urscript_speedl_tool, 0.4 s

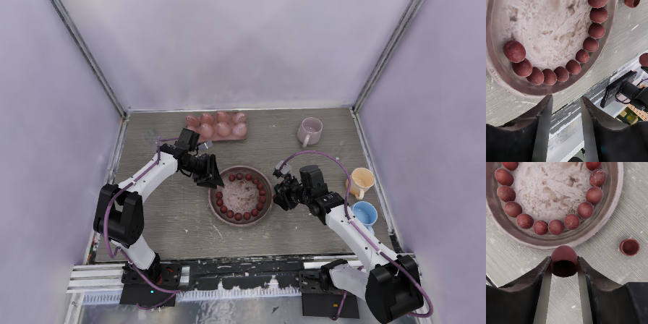R 130 869 361, -61 66 44, 66 12 74, 29. L -92 870 416, 62 78 9, 78 -62 -2, 33. Camera 1002, 0 86 50, 100 0 0

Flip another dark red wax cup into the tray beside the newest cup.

speedl(in_tool([0.082, -0.069, 0.020, 0.24, 0.63, -0.17]), a=5) # right
rq_move(188) # right
speedl(in_tool([-0.016, 0.070, -0.025, -0.65, -0.12, -0.05]), a=5) # left
rq_move(163) # left
